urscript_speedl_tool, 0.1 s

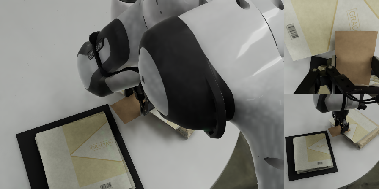R -14 939 590, 1 100 -5, 56 -5 -83, 62. Camera 1032, 0 84 55, 100 0 0

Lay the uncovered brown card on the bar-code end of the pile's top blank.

speedl(in_tool([-0.272, 0.140, 0.041, -0.04, -0.02, 0.40]), a=5)
rq_move(116)
